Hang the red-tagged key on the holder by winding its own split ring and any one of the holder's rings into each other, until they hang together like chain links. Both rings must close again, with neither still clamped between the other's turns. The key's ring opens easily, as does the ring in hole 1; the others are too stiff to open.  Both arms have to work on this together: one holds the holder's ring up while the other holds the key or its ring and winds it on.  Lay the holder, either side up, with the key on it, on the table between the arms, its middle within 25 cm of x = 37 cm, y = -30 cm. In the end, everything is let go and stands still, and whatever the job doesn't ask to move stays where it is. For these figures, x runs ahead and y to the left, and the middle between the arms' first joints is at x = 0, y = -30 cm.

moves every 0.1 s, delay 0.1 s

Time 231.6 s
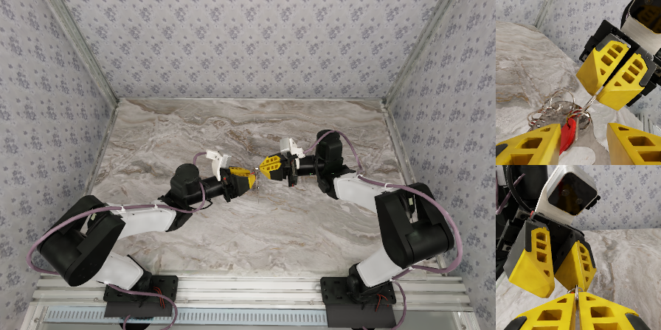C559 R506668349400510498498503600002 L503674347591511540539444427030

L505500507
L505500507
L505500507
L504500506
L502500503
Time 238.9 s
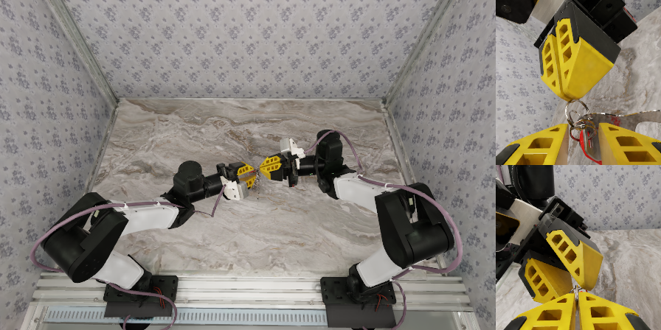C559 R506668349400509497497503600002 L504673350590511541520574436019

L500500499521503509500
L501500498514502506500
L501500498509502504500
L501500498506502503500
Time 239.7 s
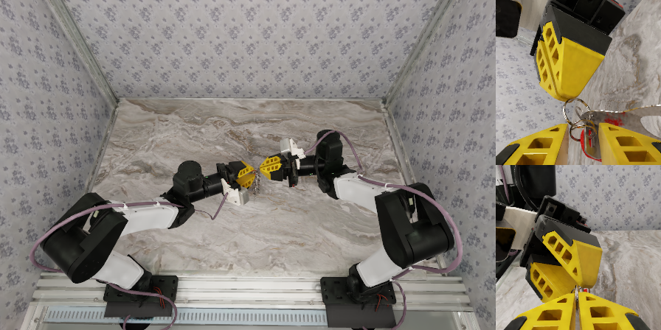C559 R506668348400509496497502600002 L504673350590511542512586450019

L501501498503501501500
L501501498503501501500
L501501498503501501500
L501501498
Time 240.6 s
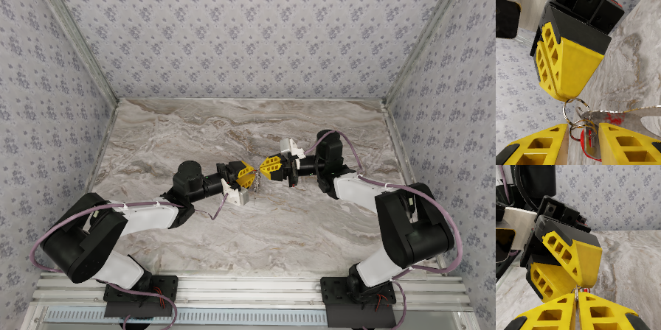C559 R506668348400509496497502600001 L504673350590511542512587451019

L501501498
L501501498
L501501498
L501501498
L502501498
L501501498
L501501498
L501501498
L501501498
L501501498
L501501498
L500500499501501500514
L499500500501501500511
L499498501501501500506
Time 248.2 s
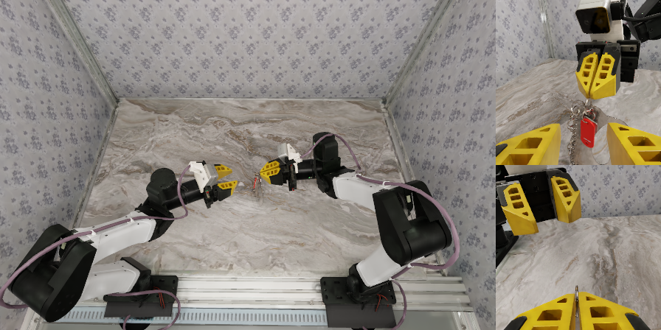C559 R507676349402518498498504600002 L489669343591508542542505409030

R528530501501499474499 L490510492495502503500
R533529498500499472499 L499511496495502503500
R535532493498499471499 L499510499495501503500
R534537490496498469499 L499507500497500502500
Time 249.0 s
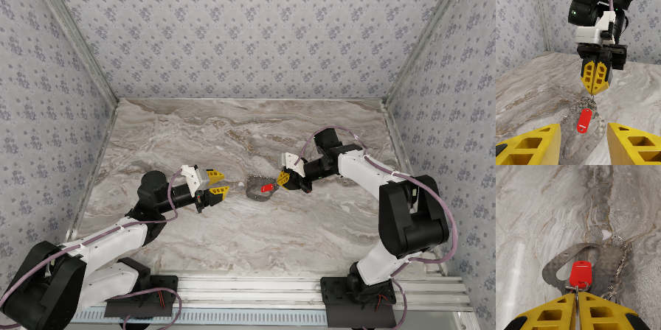C559 R522694350423564500501501600001 L485671340591511539539503408030

R524529497499498476499 L499498502
R519525498499498480499 L500497501
R513514499499498487499 L500496501
R508511498499498490499 L501496501
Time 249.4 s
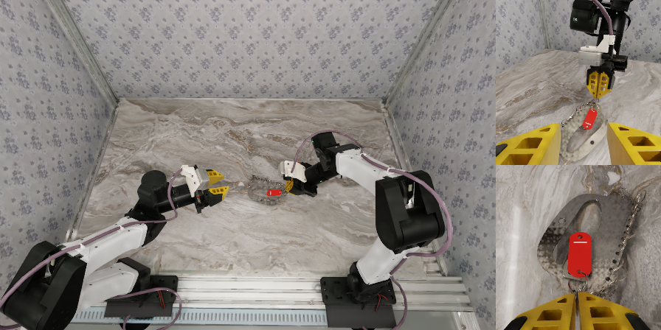C559 R529704350440580500501501600001 L485672341591512540540502408030

R505509497499498492499 L501497501
R503510496499498492499 L501497501
R502509496499498493499 L501497501
R502509497499498494499 L501497501
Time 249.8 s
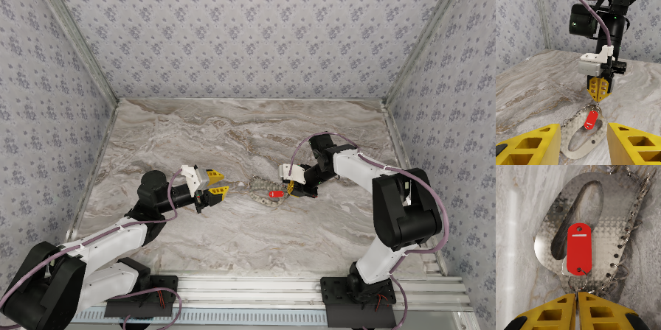C559 R531708350447585500501501600001 L485672341591512540540502408030

R502509497499499495499 L501497501
R502510497498499495499 L501497501
R502510496498499495499 L501497501
R501508496498499496499
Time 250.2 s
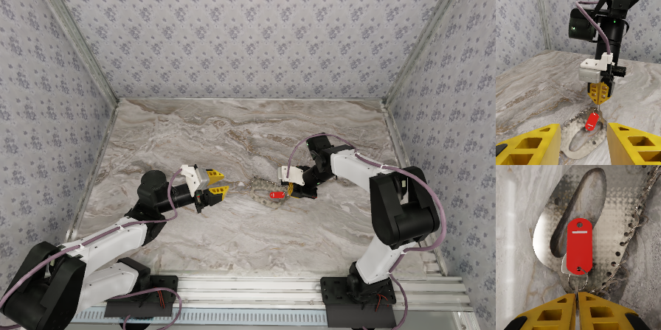C559 R532710350451587499500501600001 L485672341591512540540502408030

R500505496498499497499
R500503496
R500502495
R499501495
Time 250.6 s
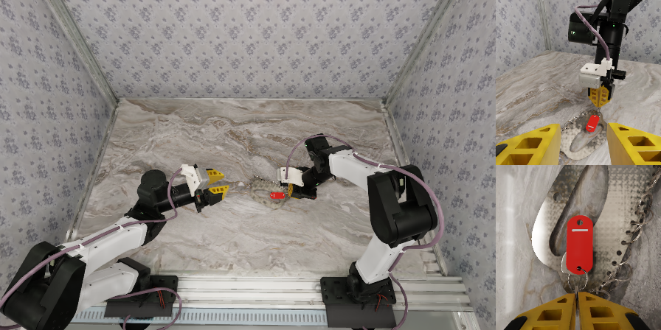C559 R533711350453588499500501600001 L485671341591512540540503408030

R499501495
R499501496
R499500497
R500500498
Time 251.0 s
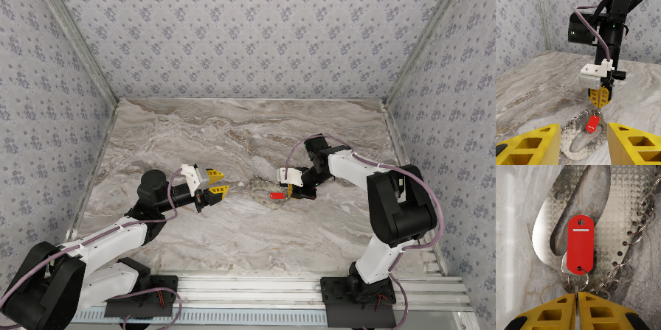C559 R532712350454589499499501600001 L485671341591512540540503408030

R500499498
hold
R500499498
hold
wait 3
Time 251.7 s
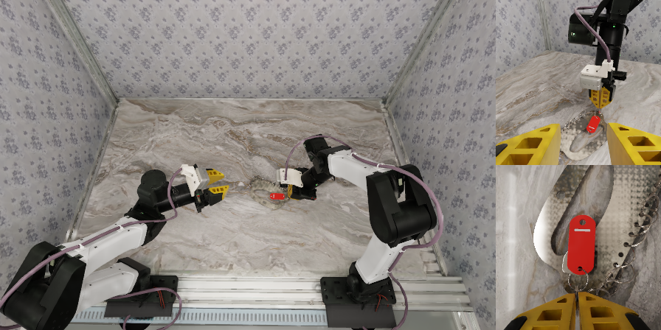C559 R532712349454589498499502600002 L485671341591512540540503408030

hold
hold
R500499502
R499499502
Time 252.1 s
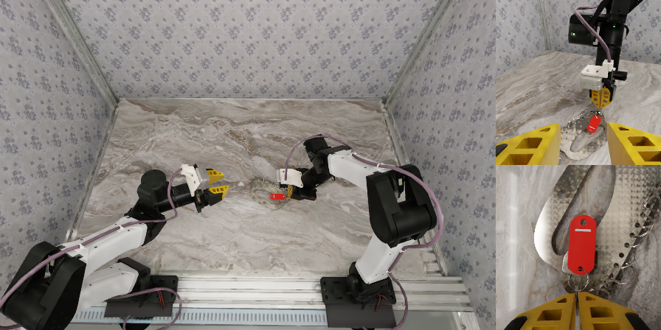C559 R532712349454589497499503600002 L485671341591512540540503408030

R500499502
R500499502
hold
hold
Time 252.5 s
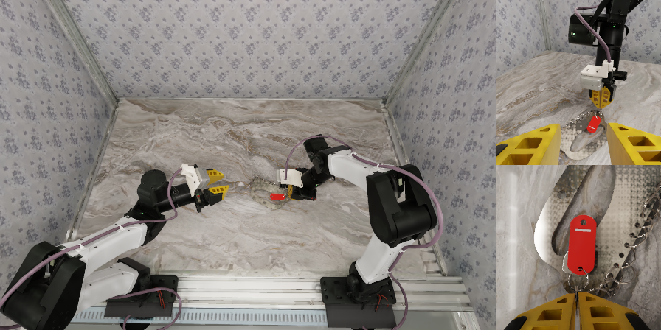C559 R532712349454589497499502600002 L485671341591512540540503408030

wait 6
R499500500501500501514
R499500500501500501513
R499500500501500501510
hold
hold
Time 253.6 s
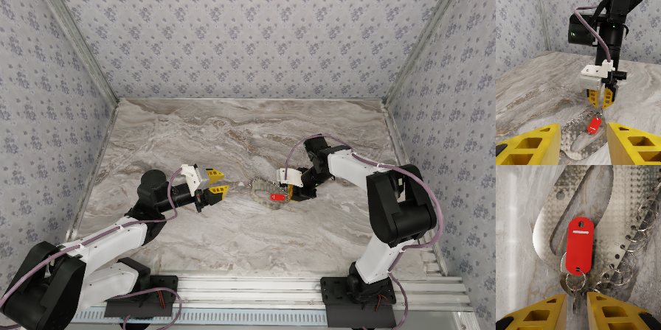C559 R532712349454589498499502600013 L485671341591511540540503408030

hold
hold
hold
R500500498
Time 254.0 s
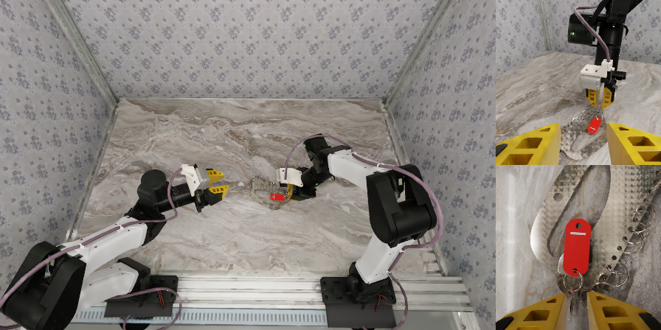C559 R532712350454589498499501600013 L485671341591511540540503408030

R501501497
R501500498
hold
hold
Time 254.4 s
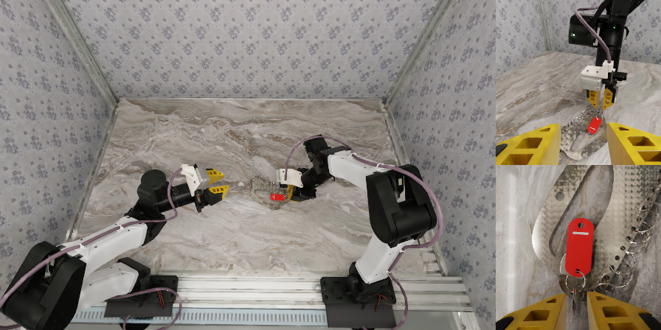C559 R532712349453588498499502600013 L485671341591511540540503408030

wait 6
R506482500
R511465500
R512448500
R511438502
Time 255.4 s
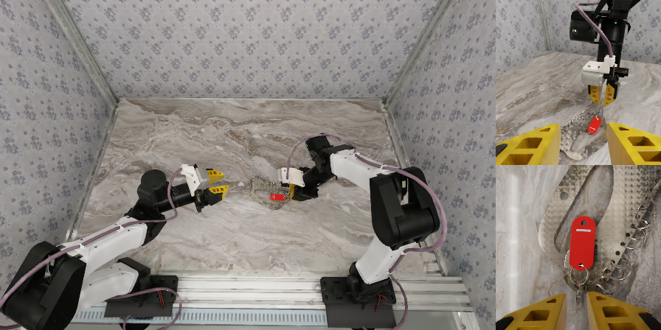C559 R534708349453588498500502600013 L485671341591511540540503408030

R509438498
R509443492496498499500
R507463489494498498500
R506480488494498498500
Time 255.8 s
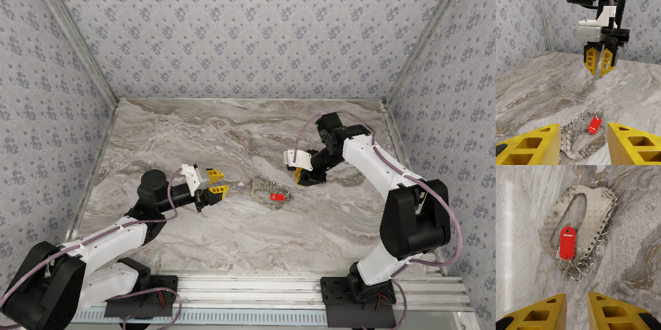C559 R535689353452588502500497600013 L485671341591511540540503408030

R505494488495498498500
R504497492497499499500
R503496497
R503496498
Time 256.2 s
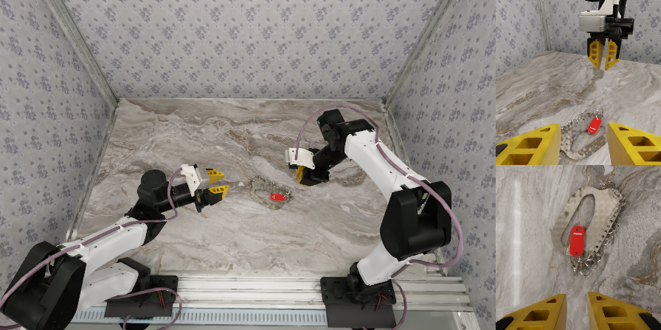C559 R536686350453588498500502600013 L485671341591511540540503408030

R502496499
R501496501
R500496502
R500497502
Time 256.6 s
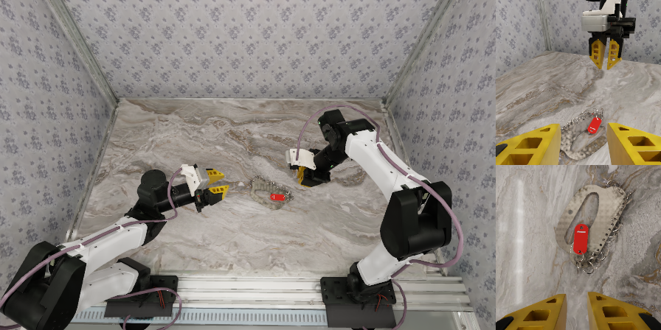C559 R536686349454589497499503600013 L485671341591511540540503408030

R500498501
hold
hold
hold
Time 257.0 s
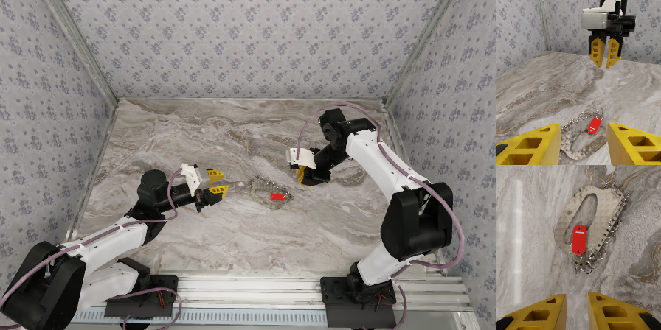C559 R537685349453588498499502600013 L485671341591511540540503408030

hold
hold
hold
hold
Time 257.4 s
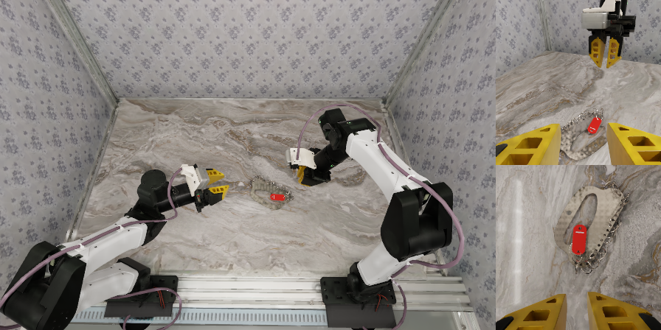C559 R537685349453588498499502600013 L485671341591511540540503408030

hold
hold
hold
hold
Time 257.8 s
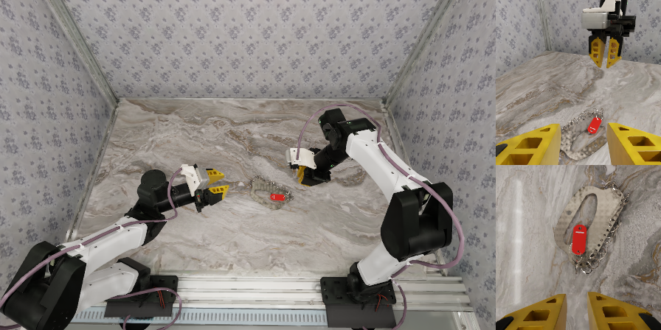C559 R537685349453588498499502600013 L485671341591511540540503408030

hold
hold
hold
hold
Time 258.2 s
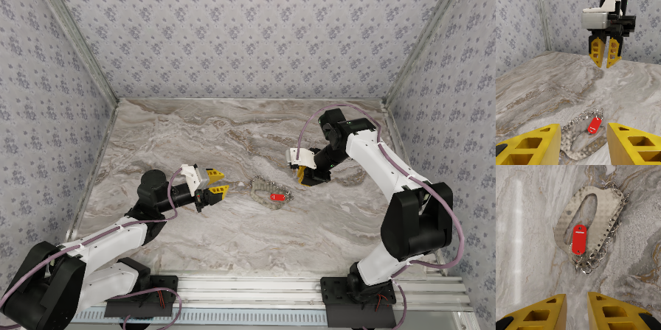C559 R537685349453588498499502600013 L485671341591511540540503408030

done
